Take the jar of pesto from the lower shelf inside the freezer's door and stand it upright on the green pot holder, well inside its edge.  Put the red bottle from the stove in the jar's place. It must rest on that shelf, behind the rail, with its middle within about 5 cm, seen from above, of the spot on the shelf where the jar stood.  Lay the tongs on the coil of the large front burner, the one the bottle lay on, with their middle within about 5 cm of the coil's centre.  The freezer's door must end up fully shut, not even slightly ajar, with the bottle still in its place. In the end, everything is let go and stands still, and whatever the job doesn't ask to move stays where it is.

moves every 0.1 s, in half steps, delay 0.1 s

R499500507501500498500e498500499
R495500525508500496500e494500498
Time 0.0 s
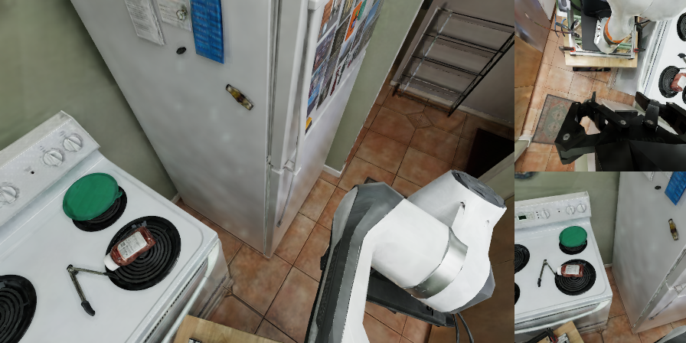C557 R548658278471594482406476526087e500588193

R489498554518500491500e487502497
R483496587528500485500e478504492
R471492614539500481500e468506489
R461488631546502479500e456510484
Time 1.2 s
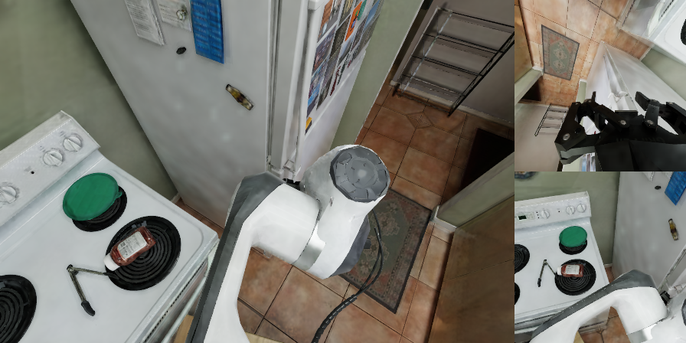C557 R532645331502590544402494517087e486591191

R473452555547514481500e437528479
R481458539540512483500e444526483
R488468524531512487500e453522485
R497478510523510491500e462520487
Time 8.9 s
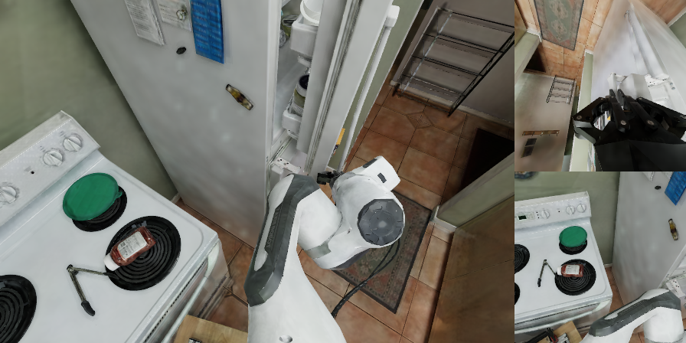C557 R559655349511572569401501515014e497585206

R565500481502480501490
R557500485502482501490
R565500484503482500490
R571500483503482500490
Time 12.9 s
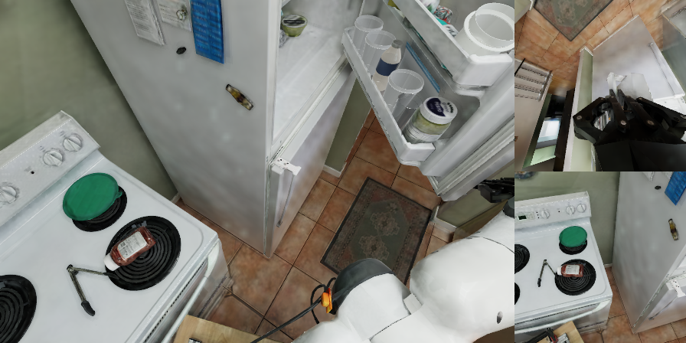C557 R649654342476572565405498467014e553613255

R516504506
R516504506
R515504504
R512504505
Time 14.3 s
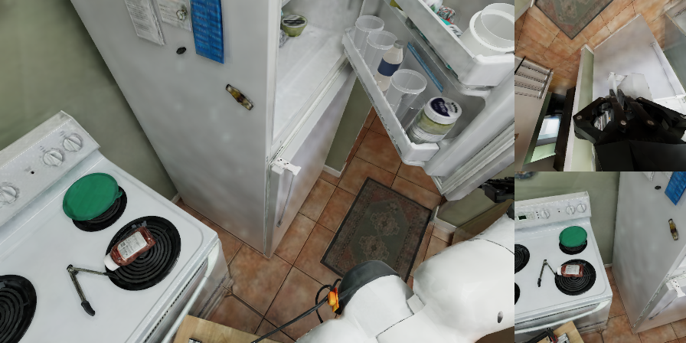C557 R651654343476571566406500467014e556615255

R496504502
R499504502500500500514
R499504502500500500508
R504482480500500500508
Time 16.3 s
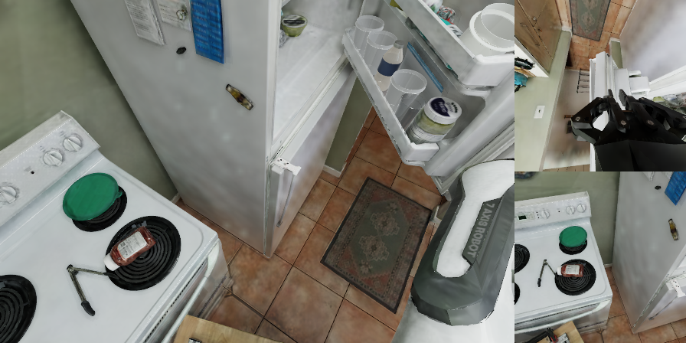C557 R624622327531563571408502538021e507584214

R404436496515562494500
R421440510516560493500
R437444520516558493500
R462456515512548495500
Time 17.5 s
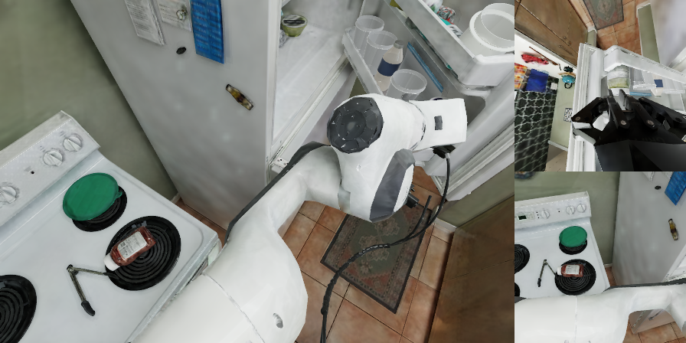C557 R596608348574552543448503585021e477589229

R509448530509528495500
R509450530509526495500
R506452531509524495500
R507454526511520496500
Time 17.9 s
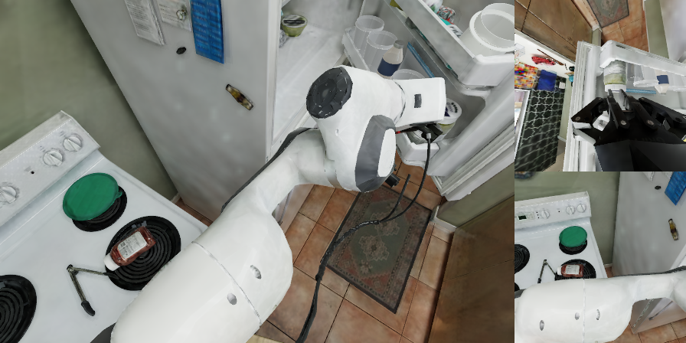C557 R595606354578551536457504590021e477591236

R508456522511518496500
R509458518511516496500
R510458516511516496500
R509460518511516496500
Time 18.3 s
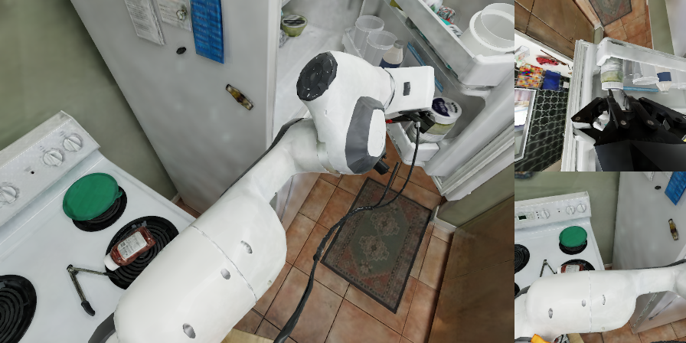C557 R594604358581550532462504592021e477592240

R509460518508516496500
R508460512508512496500
R509460508510510498500
R512462502510508498500
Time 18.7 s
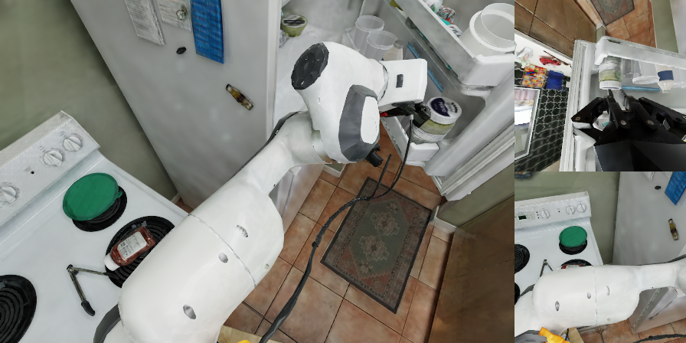C557 R594604360582549529465504594021e477593243

R511464499510508498500
R511466499510508498500
R510466500510508498500
R507472501508506499500
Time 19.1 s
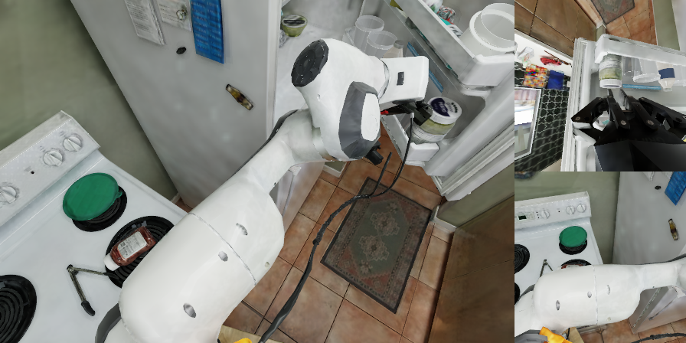C557 R594602360583549528466503594021e478593244

R504482501506504499500
R502492501
hold
hold
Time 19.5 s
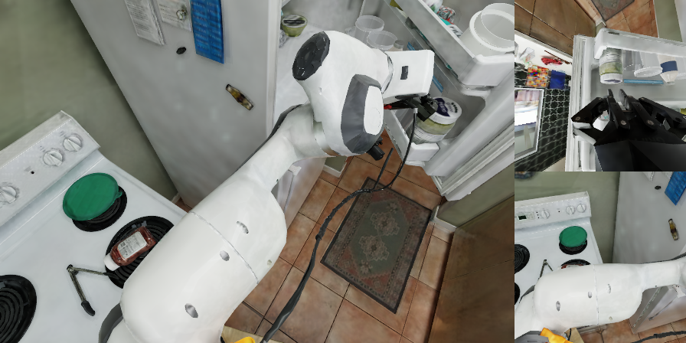C557 R595599361584547528469500595021e479592244

hold
hold
hold
R506514502497500503540
R511528506496498507540
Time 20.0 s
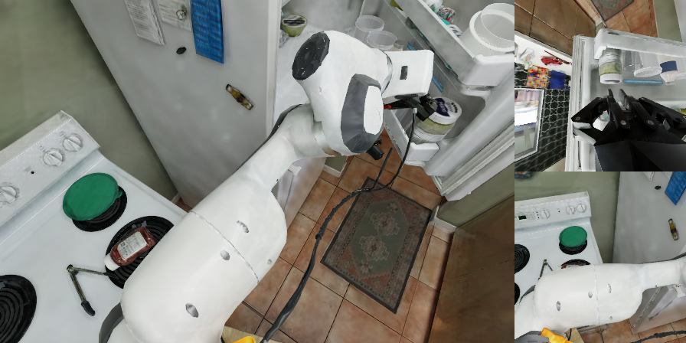C557 R595599361584548527469500595023e479592244

R517540511497498510540
R521544515497498513540
R526544516497498513540
R527542517498498512535
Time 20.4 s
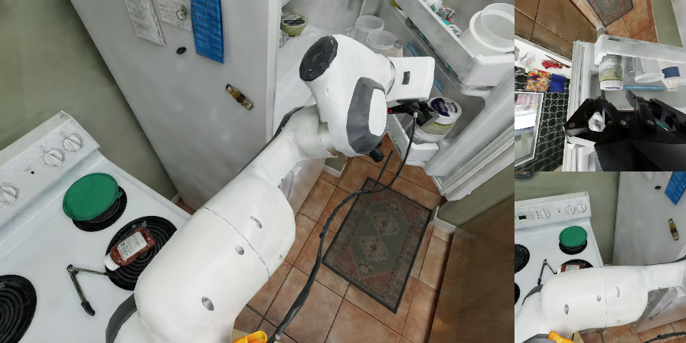C557 R597605362581552526469500595056e482592245

R530542517500498510526
R532542518499498507517
R537542521502498504507
R542540522
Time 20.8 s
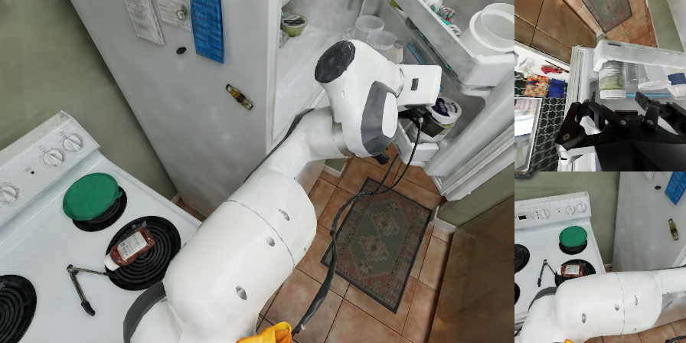C557 R602612363579556525469501595087e487591247

R542536524
R541530523
R533522522
R522512521
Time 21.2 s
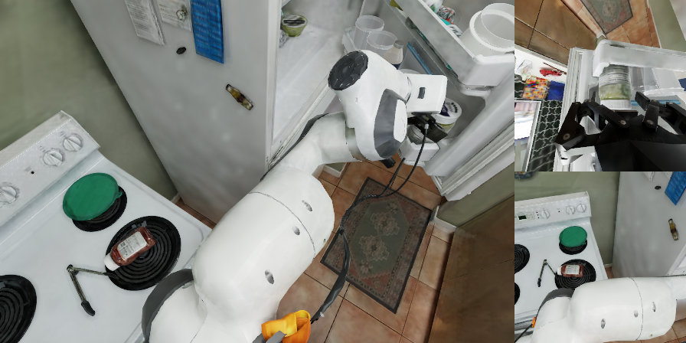C557 R609619365578557525470500595087e492592250

R516508518
R513506519
R514506517
R516506516
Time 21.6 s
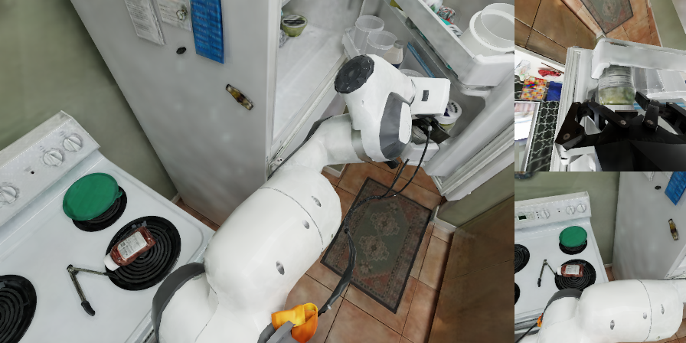C557 R612621366578557525470500595087e494592253

R516506516
R516506516
R514506514
R510502513
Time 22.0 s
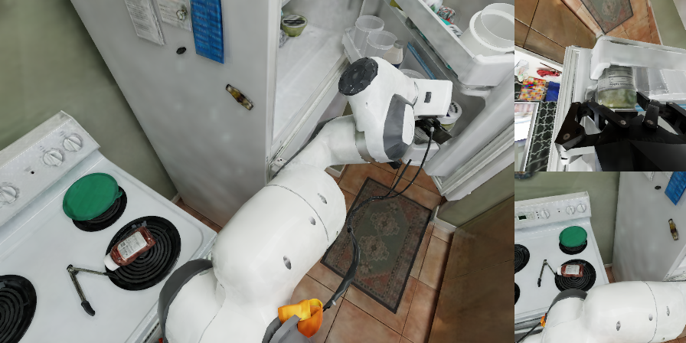C557 R614623367578557525470500595087e495593254

R504500511
R501498511
R500498510
R500498510
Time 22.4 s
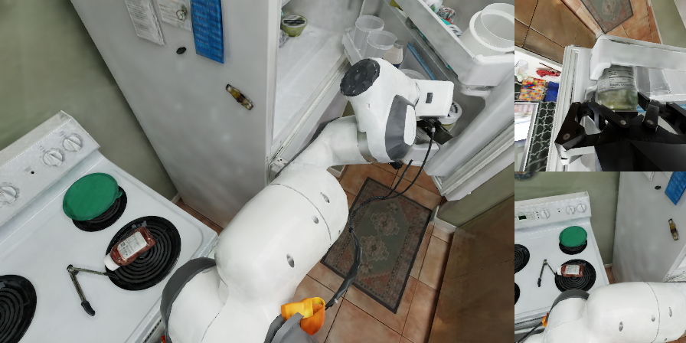C557 R615623367578557525469500595087e496593254

R501498508
R501502506
R500502503
hold
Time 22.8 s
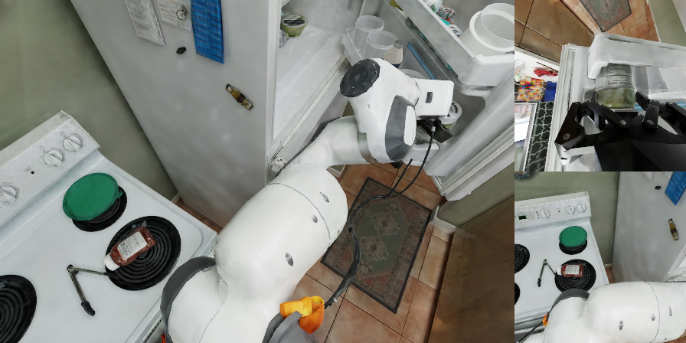C557 R615622369578556527469498595087e496593255

hold
hold
hold
hold
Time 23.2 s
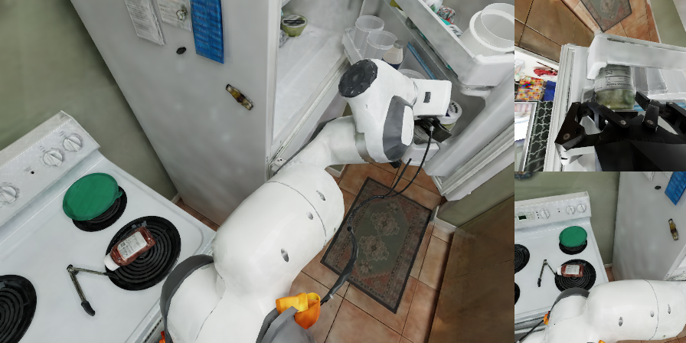C557 R614623369579556527468499595087e495594256

hold
hold
hold
hold
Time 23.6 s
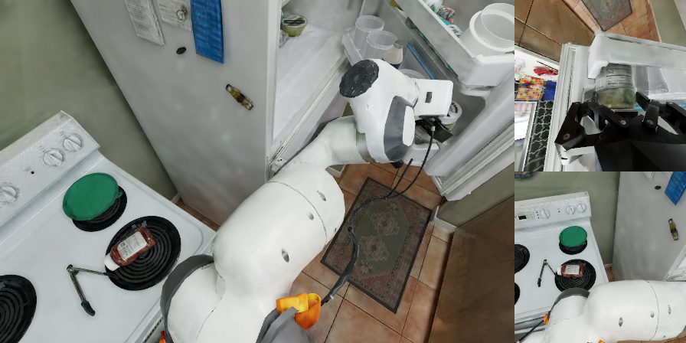C557 R615622369579556527468499595087e495594256

hold
R497502500499500502460
R497502500499500502460
R497502500499500502460
R500504497499500502460
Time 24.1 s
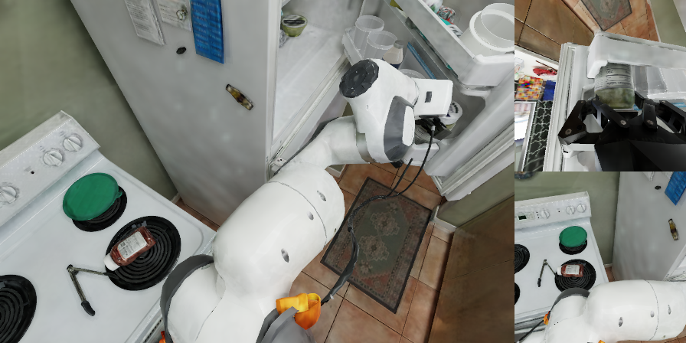C557 R615622369579556527468499595073e495594256

R502504494499502502460
R502504494499502502460
R502504494499502502460
R502504494
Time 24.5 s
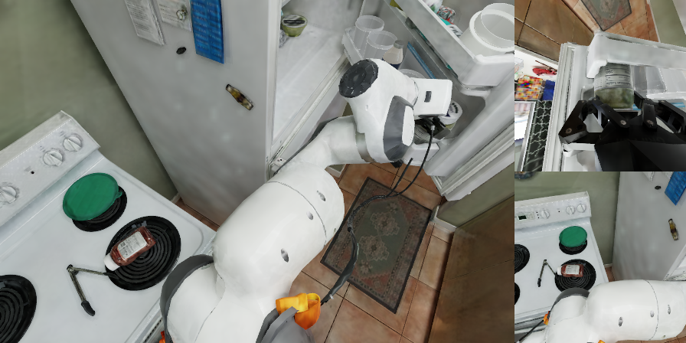C557 R614622369578556528468499595072e495594255

R502504494
R501504496
R501504496
R501504496
R501504496
R503484500500498500490
R503464503503496500490
R508454509503490497490
R513442516502484491490
R514438517501480486490
R515434520503476481490
R513432519504474477490
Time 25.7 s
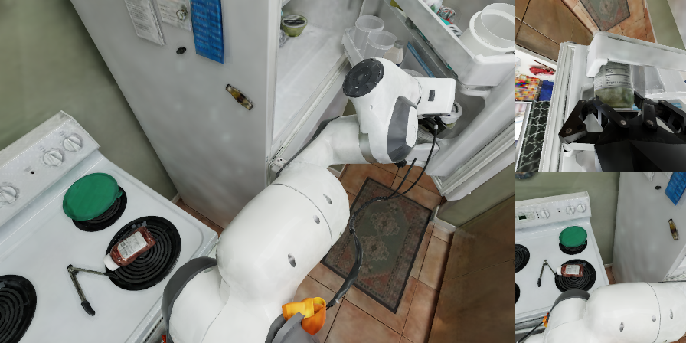C557 R615622370577557530464500593072e496593254

R507434519506472474490
R499436520505470473490
R492440519505470473490
R488442518505470473490
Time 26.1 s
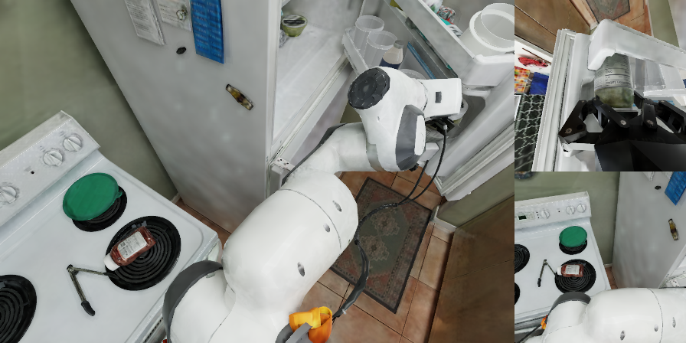C557 R616619370577552536456503590072e497592252

R486444517505470473490
R484444516505470473490
R484446516505470473490
R483446514505470473490
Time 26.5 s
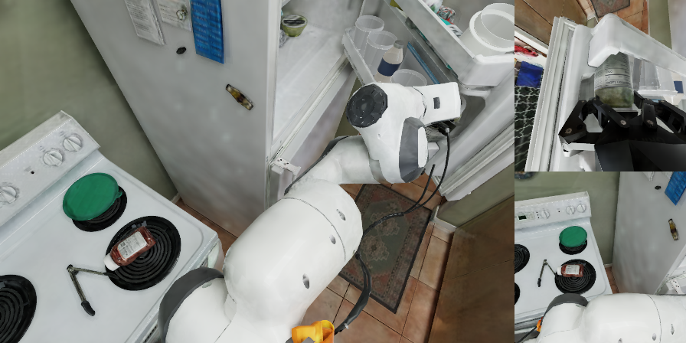C557 R615618370577546544447507584072e497591249

R483446514505470473490
R481446513505470473490
R481446513503470471490
R479446513503472471490
